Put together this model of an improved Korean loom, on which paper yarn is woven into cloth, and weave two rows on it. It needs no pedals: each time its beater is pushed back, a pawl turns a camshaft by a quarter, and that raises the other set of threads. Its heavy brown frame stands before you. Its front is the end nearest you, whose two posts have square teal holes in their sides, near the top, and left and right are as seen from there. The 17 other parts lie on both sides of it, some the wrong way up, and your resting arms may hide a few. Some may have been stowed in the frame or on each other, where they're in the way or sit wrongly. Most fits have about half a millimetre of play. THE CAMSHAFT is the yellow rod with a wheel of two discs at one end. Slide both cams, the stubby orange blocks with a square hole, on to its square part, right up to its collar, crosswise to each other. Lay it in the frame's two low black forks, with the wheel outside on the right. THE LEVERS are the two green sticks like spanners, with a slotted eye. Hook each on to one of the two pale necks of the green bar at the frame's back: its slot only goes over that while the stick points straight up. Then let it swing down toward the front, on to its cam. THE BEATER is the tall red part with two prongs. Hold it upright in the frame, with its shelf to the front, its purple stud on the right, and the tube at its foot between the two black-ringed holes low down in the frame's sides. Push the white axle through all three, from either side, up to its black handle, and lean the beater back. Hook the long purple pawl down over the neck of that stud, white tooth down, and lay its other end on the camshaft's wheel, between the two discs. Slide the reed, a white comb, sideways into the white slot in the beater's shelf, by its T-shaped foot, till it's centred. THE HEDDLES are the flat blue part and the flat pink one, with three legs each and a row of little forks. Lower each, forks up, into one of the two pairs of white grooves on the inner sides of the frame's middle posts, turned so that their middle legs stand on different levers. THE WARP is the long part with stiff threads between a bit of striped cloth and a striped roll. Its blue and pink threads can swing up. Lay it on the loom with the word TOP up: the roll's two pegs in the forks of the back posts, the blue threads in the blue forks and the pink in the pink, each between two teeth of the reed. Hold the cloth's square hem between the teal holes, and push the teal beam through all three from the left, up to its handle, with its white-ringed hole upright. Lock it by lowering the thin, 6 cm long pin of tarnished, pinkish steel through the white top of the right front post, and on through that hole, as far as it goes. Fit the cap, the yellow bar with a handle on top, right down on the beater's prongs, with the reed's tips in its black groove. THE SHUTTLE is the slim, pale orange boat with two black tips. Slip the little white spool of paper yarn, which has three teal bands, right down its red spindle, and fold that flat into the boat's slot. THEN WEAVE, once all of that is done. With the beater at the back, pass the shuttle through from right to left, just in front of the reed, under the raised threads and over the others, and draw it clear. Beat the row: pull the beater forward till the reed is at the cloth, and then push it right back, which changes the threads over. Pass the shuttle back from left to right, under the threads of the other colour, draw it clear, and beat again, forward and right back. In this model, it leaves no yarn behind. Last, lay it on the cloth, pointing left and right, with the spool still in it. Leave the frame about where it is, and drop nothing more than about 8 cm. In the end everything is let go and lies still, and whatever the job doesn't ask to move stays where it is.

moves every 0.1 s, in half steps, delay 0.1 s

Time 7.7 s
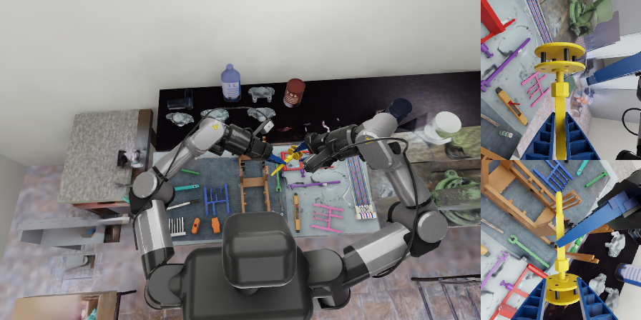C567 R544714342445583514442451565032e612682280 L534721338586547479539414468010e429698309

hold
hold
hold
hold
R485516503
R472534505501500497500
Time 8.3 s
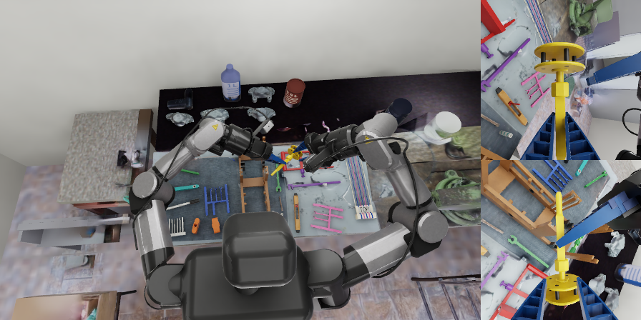C567 R544713342445582514442451565032e612682280 L534721338586547479539414468010e429698309

R469544501
R472542502
R482528502e498494501
R490516499e499486498
hold
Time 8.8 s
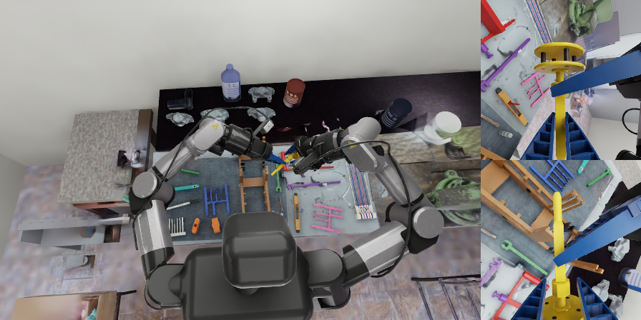C567 R538722344446583514442451565032e611683282 L534721338586547479539414468010e429698309

hold
hold
hold
R500500500500500500467
R500500500500500500467
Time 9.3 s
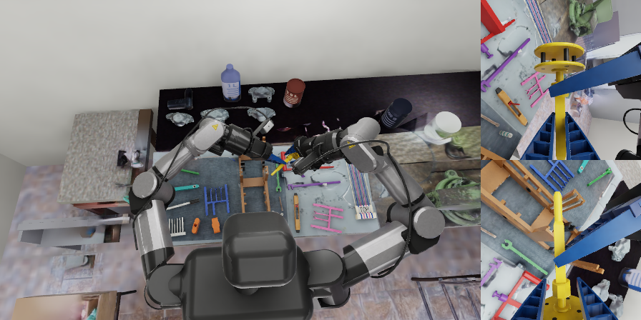C567 R538722344446583514442451565025e611682282 L534721338586547479539414468010e429698309

R500500500500500500482
R500500500500500500483
R500500500500500500483
R500500500500500500483
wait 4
L500500500500500500540
L500500500500500500540
L500500500500500500540
L500500500500500500533
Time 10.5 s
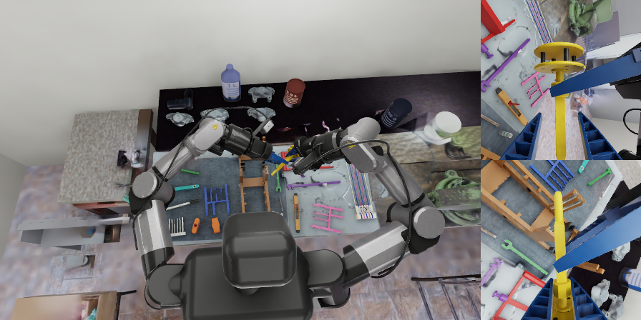C567 R538722344446583514442451565018e611682282 L534721338586547479539414468045e429698309

L500500500500500500519
L500500500500500500508
hold
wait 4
L488492503
L474486508
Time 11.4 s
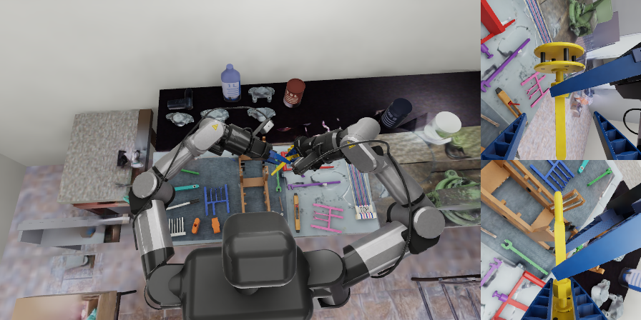C567 R538722344446583514442451565018e611682282 L534721338586547479539414468071e429697309

L454476514
L442468515
L440500492506500501500
L440536468510502501500
L429566449521504503500
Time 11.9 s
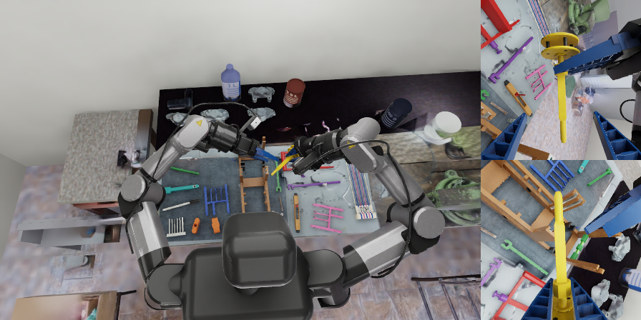C567 R538722344446583514442451565018e611682282 L522718338586547480538415465071e420696305

L422572444532506505500
L421572440541510506500
L421574440543510507500
L421572440544512509500
L421574440546514510500e425512413
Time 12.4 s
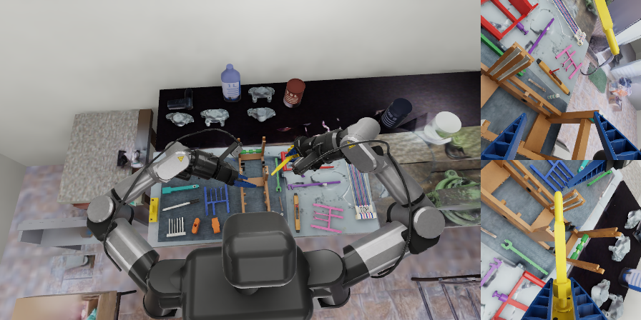C567 R538722344446583514442451565018e611682282 L503736323582556490537434435071e396700290

L421572440547514512500e431504409
L420572438547514512500
L418572439544516516500
L420574438541516518500
L421572440537516516500
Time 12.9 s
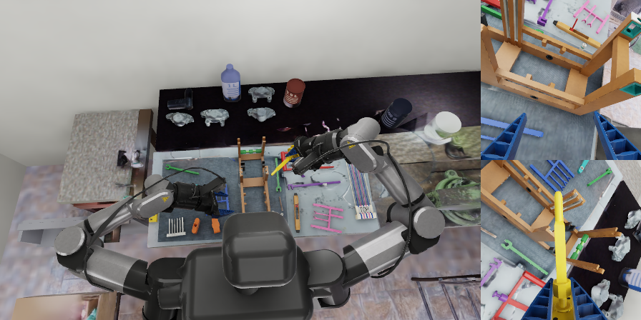C567 R538722344446583514442451565018e611682282 L484752310576565504532469411071e380698268

L422574437532514515500
L429566444522508512500
L439558449513506508500
L454544461504502507500
L464534469
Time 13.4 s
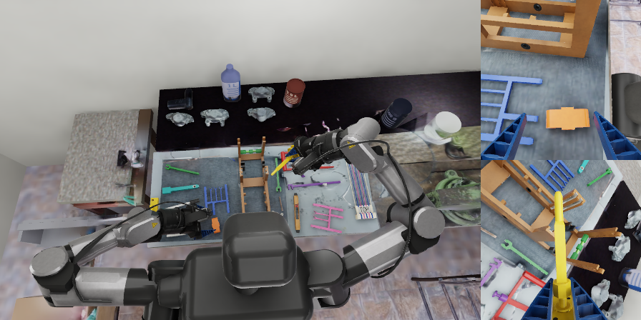C567 R538722344446583514442451565018e611682282 L466769296570570515522500402071e376683249

L482516483
L491508494
hold
hold
L504516502
L512530504
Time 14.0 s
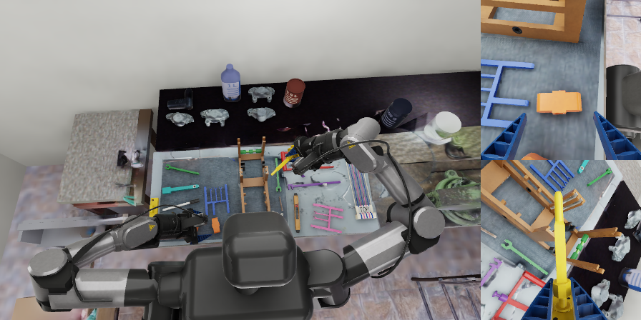C567 R538722344446583514442451565018e611682282 L462772293569571515522499402071e377682248

L523534506503502501500
L526534507
L525528505
L522522504
L517512503
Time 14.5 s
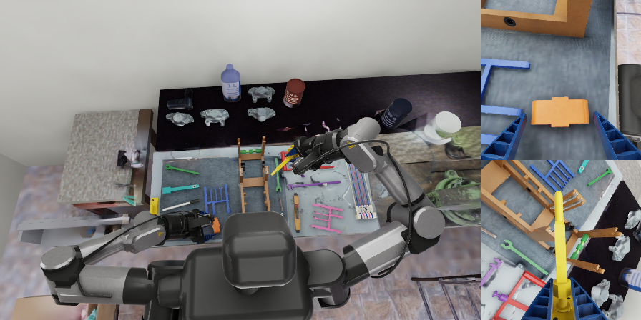C567 R538722344446583514442451565018e611682282 L467780295568571516522500403071e376693251

L510506501
L503504501
hold
hold
hold
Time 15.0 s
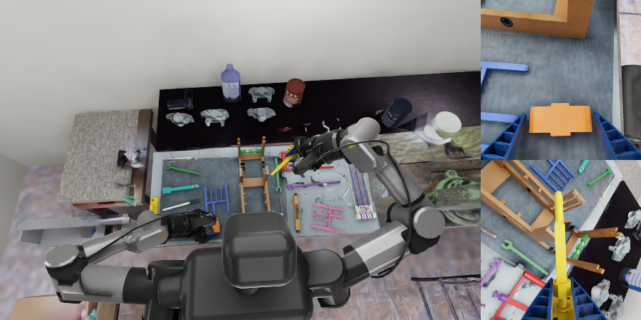C567 R538722344446583514442451565018e611682282 L469782295568571516522500402071e376697252

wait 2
L501500502500500500460
L500500500500500500460
L500500500500500500460
L500500500500500500460
L500500500500500500460
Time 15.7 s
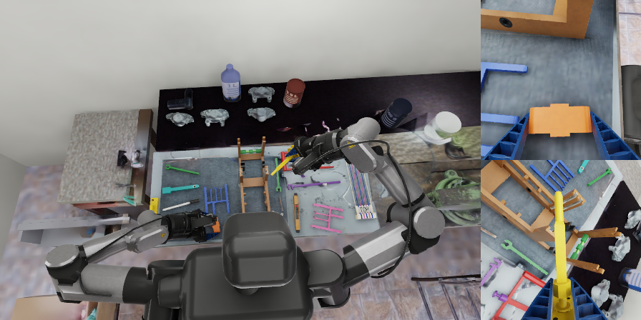C567 R538722344446583514442451565018e611682282 L469782295568571515522500402062e376697252

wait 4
L498476501
L495454503
L483426521490492492490
L473412535481484486490
L490394553464472476490
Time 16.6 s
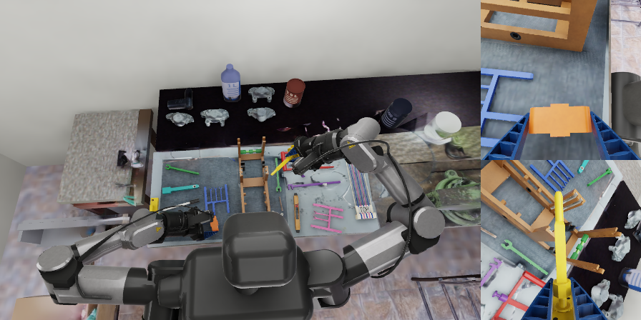C567 R538722344446583514442451565018e611682282 L467772296571569513525494403062e376690251

L515386558450464469490
L545392559448466470490
L566402552448470470490
L583408548451474470490
L589416543453478474490e517560568
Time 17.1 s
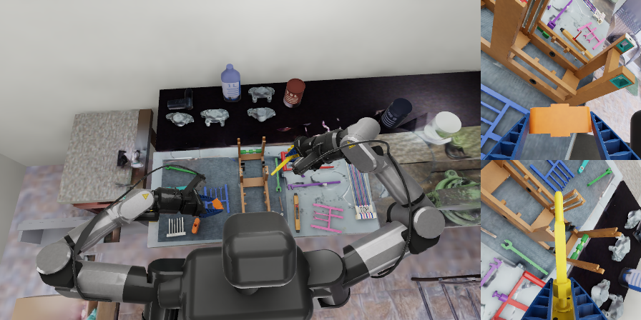C567 R538722344446583514442451565018e611682282 L476746309584554508543443430062e377690257

L596424539461486478490e526554579
L601426538467488479490
L604434533471490486490
L607440530478494488490
L598448523487498492490
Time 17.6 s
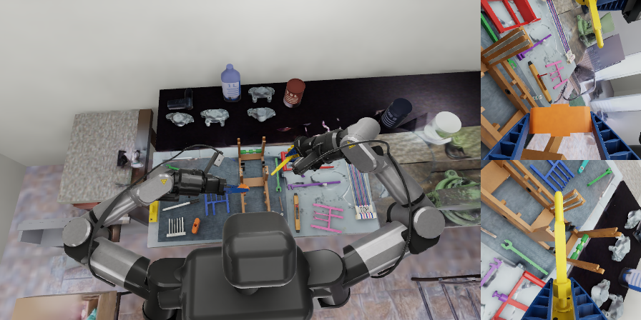C567 R538722344446583514442451565018e611682282 L501728319591541504539416462062e385699277

L587460521491498494490
L566470516
L550478510
L528488505e521506520
L510496501e507510507
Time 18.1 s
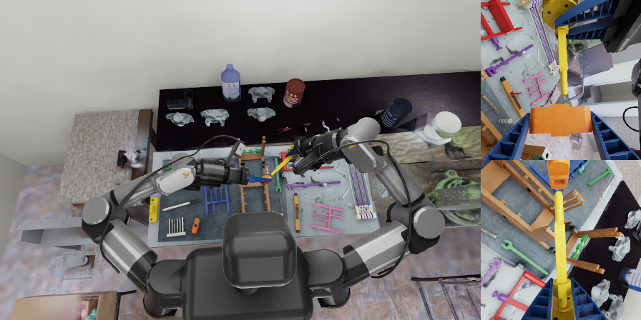C567 R538722344446583514442451565018e611682282 L518720323592538503537413468062e396698290

hold
hold
hold
L502496503498500501490
L505494504
L508494504
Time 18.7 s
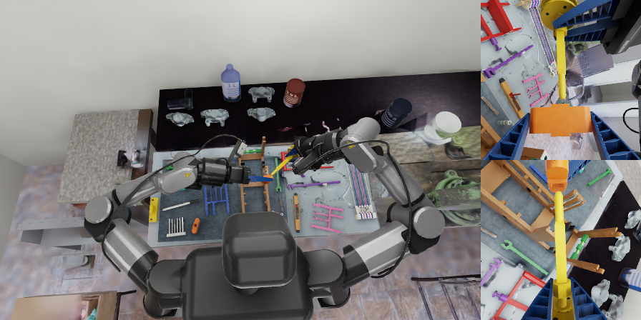C567 R538722344446583514442451565018e611682282 L519720323592538503537413468062e397699291

L508498504
L507502507
L507502507
L509502506
L509500506
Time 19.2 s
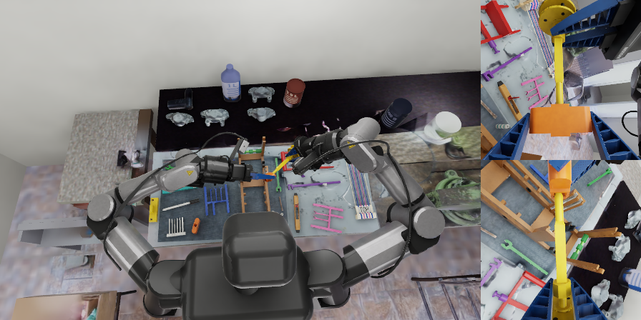C567 R538722344446583514442451565018e611682282 L521720325592538503537413468062e399699293

L509500506
L507502507
L509502506
L509502506
L509500506
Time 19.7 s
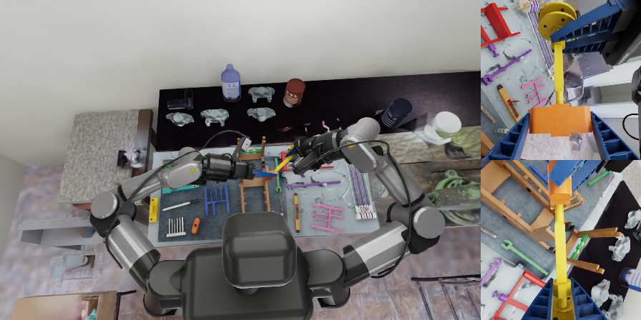C567 R538722344446583514442451565018e611682282 L522720327592538503537413468062e400699295

L507500507
L507502507
L508502504
L508502504
L509500506
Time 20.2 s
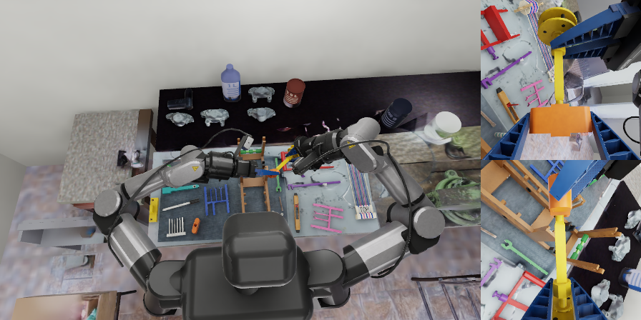C567 R538722344446583514442451565018e611682282 L524720328592538503537413468062e403699296

L507500507
L509502506
L509502506
L509500506
L507500507
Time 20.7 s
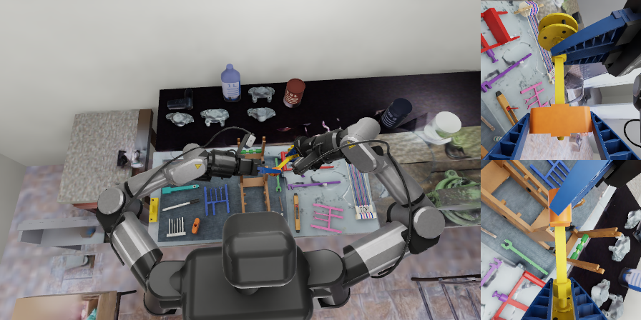C567 R538722344446583514442451565018e611682282 L526720330592538502537413468062e404699298

L506500506
L505500504
hold
hold
hold
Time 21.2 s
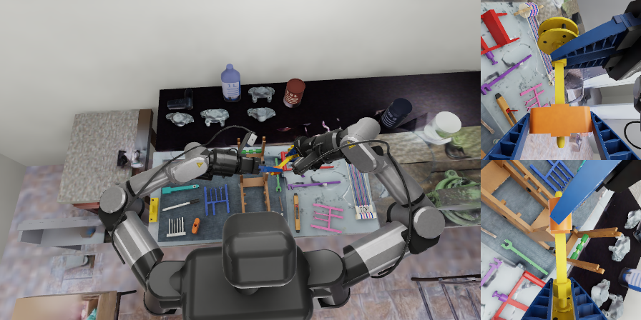C567 R538722344446583514442451565018e611682282 L527720331592538502537413468062e406700299

hold
L512500511
L523500520
L528500527
L528502527
L526502524
L523500520
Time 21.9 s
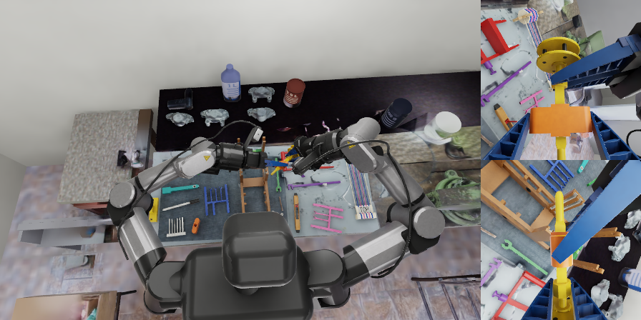C567 R538722344446583514442451565018e611682282 L533721337592538502537413468062e412701302

L517500515
L511500509
L505500504
hold
hold
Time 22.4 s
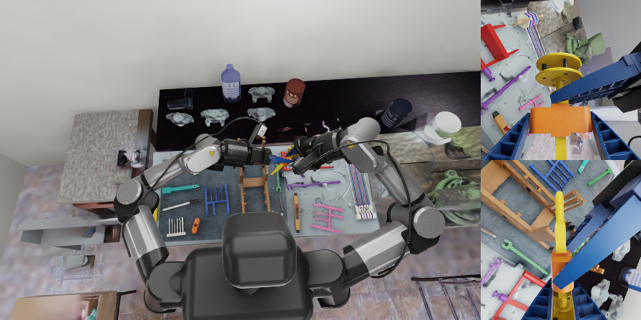C567 R538722344446583514442451565018e611682282 L536721340592538502537413468062e416701304

hold
L500498500498498501514
L500500500498498501508
L500498500500500500506
hold
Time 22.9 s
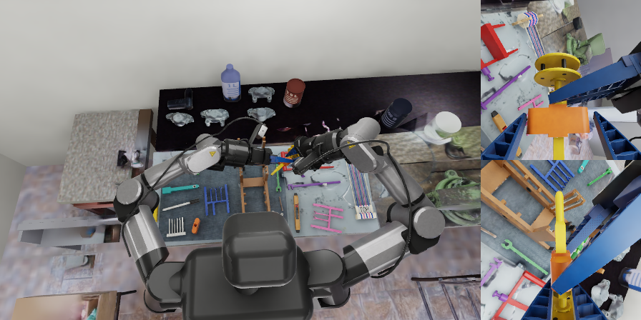C567 R538722344446583514442451565018e611682282 L536721339592539503537413469070e416701304

hold
hold
hold
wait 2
L490496499
L481492501
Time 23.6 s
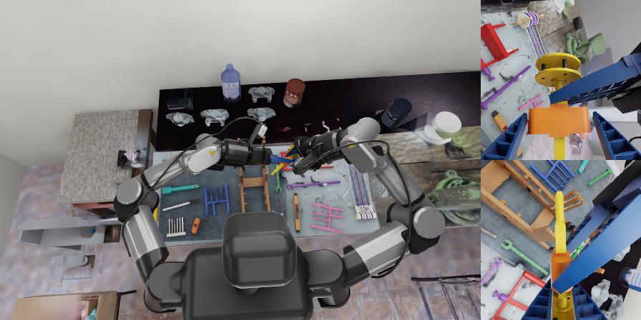C567 R538722344446583514442451565018e611682282 L536721339592539502538413469070e416700304

L468488500
L460484498
L474490501
L491496501
hold
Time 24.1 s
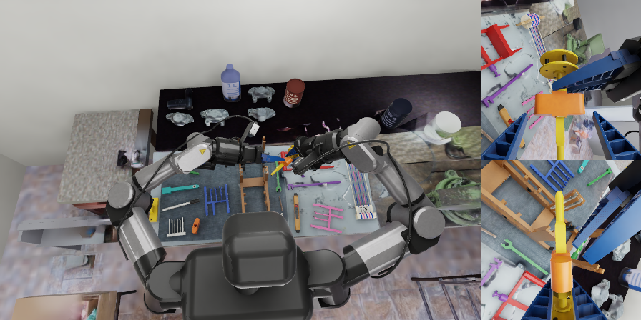C567 R538722344446583514442451565018e611682282 L529718340592539503538413469070e411699302

hold
hold
L478494488497504509463
L457488479491508518463
L428486469485510532476
L406494460479512541495
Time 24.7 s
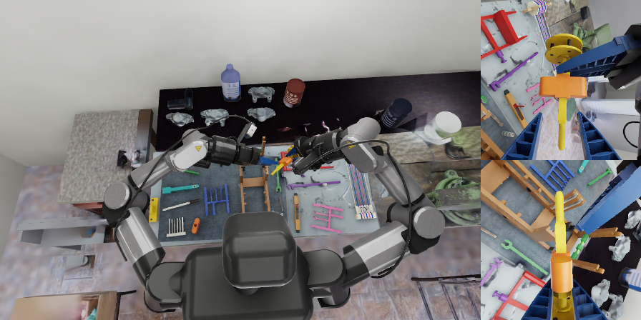C567 R538722344446583514442451565018e611682282 L523717335588548496545415472035e410695301

L391504456476512547500
L387512453477512552500
L387520451478512553500
L388524452480512552500
L388536452481510551500
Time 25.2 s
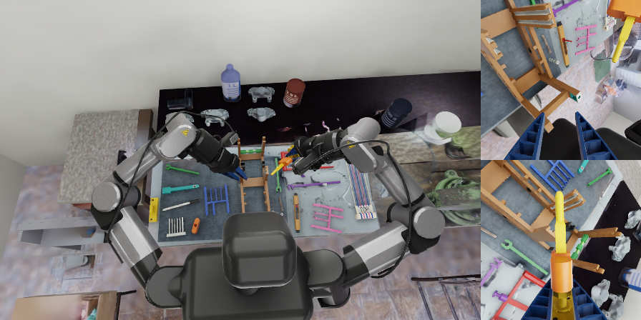C567 R538722344446583514442451565018e611682282 L494721322557578473576438481033e410680299

L391542453481508551500
L389556457485506553500
L387564458486506555500e540422478
L398576460487506549500
L411586461490508546500
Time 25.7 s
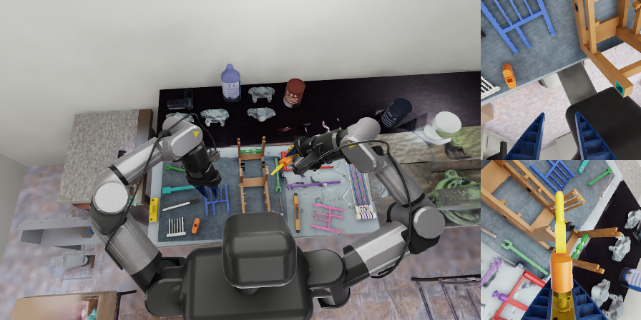C567 R538722344446583514442451565018e611682282 L469733311520588458594470482033e415661294

L427600467493506536500
L441610473493504529500e491562530
L459606479493504519500e487574531
L481596482494504509500
L492574491
